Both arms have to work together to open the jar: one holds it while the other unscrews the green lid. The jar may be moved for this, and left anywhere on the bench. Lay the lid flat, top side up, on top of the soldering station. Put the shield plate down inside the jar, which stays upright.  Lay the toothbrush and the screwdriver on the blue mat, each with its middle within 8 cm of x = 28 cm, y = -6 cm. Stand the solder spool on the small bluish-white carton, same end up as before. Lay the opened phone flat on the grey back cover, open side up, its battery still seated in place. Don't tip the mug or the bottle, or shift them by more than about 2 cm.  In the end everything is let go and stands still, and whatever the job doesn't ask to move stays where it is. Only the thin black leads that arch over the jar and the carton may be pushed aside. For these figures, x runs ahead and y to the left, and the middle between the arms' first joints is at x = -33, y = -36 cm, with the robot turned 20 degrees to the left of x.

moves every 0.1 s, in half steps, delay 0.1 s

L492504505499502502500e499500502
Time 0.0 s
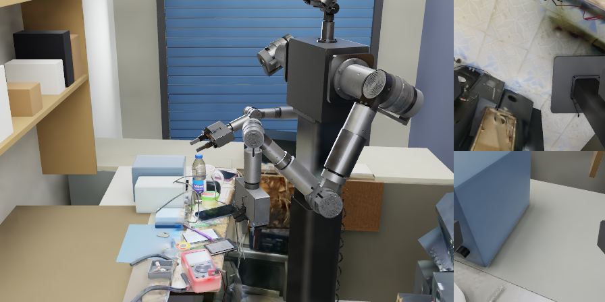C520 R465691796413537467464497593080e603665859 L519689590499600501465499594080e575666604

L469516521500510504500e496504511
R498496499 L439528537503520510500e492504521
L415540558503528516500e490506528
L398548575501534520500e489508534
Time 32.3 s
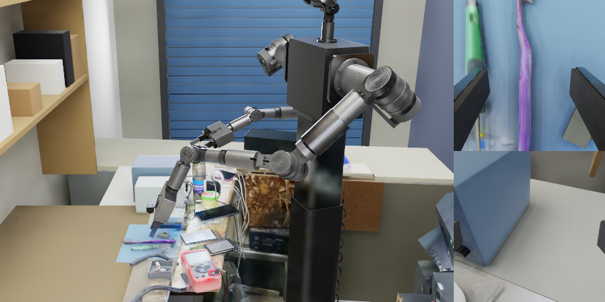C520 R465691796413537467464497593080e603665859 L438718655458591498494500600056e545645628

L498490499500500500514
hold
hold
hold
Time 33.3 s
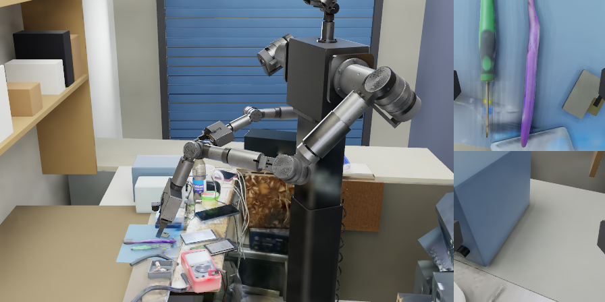C520 R465691796413537467464497593080e603665859 L448716653464593497484497599080e549649623

L614512480507476481500e549548465
L624508475505474481500e554548463
L627504472504476482500e556546463
L622500470502478484500e556542465
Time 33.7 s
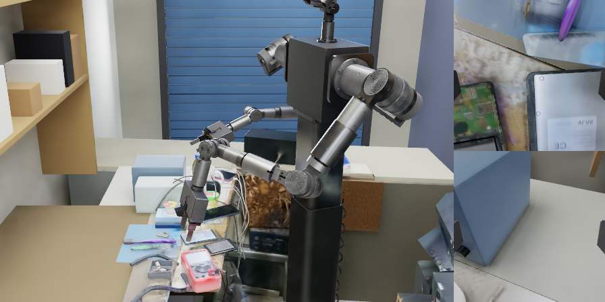C520 R465691796413537467464497593080e603665859 L473717649478598496465497594080e558658617

L607498471501480485500e547532471
L580498479500486489500e535524479
L550500486500492494500e524514487
L519500494e510506495
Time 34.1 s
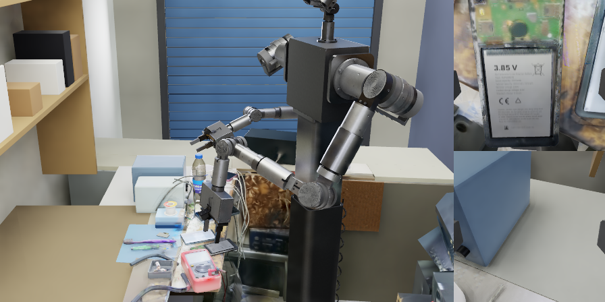C520 R465691796413537467464497593080e603665859 L489717644487599494455500589080e566663612

L505500498
hold
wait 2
L500518500e504504501
L499548497e512510502
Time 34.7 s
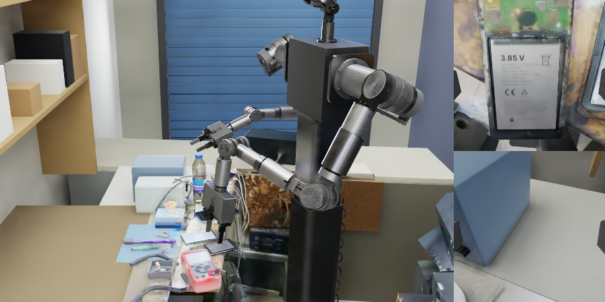C520 R465691796413537467464497593080e603665859 L491717644487599494454499589080e567664611

L502554494e515512501
L506530496e508506501
L503508499
hold
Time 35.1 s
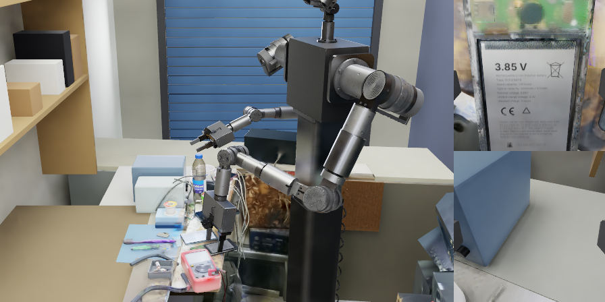C520 R465691796413537467464497593080e603665859 L491724643487599494454499589080e569666612

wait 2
L500504500
L500510500
L500512500
L502512501e508512518
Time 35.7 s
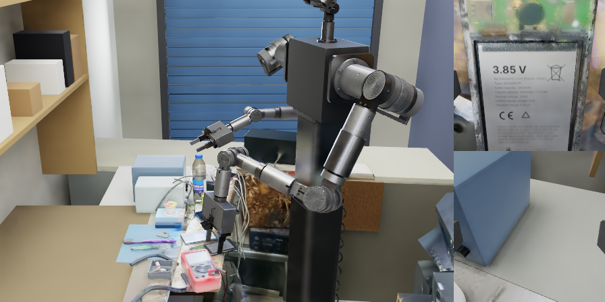C520 R465691796413537467464497593080e603665859 L491725643487599494454499589080e569666612

L502510501e509514521
L502510507
L501506503
L502504501
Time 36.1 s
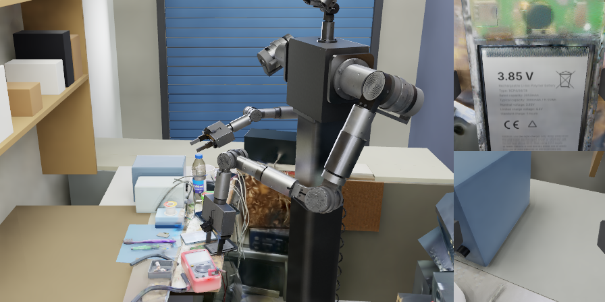C520 R465691796413537467464497593080e603665859 L490727642487599494454500589080e571668614

L502504501500500500495
L502504501500500500495
L508506507499502497489
L504502501501500498489
